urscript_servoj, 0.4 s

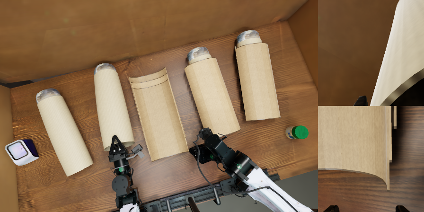R joints 29 69 45 -41 -18 39, 221 -67 132, 23 48 -85, -5 -86 -50, 38. L joints -1 67 16 45 -2 92, 359 245 206, 100 1 -9, -9 0 -100, 8. Camera 313 70 1034, 15 -4 -99, -28 -96 0
servoj([0.5105, 1.1964, 0.7883, -0.7115, -0.3189, 0.6797]) # right
rq_move(161) # right
servoj([-0.0188, 1.1772, 0.2843, 0.7941, -0.0331, 1.6002]) # left
rq_move(236) # left

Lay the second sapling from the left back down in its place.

servoj([0.5252, 1.2625, 0.6607, -0.5658, -0.3474, 0.6392]) # right
rq_move(163) # right
servoj([-0.0263, 1.3659, 0.1535, 1.1555, -0.0235, 1.6178]) # left
rq_move(141) # left
